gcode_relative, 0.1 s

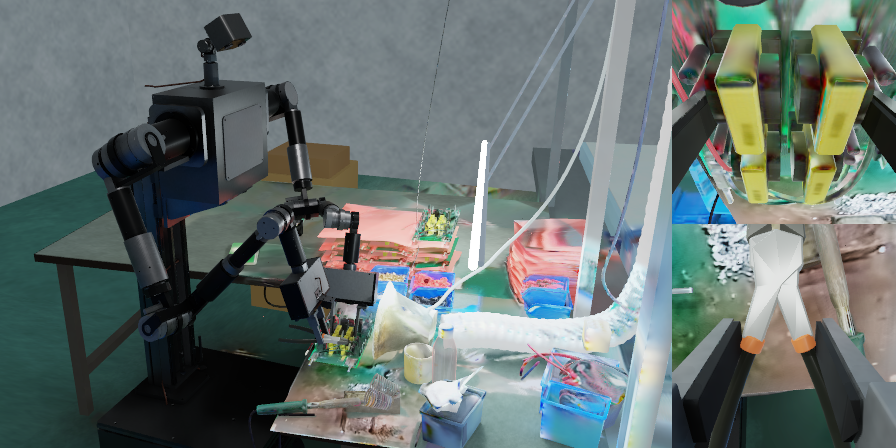R 463 -360 164, 31 1 -95, 5 -100 0, 29. L 432 -126 49, 2 -34 -94, 99 11 -2, 57. Camera 960 -1611 924, -33 88 -34, 94 35 0

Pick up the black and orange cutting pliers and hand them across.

T1 G91 G1 X0.0 Y0.0 Z0.0 A0.0 B0.0 C0.0 S0.0
T2 G91 G1 X0.9 Y-0.3 Z-2.6 A0.0 B0.0 C0.0 S20.9
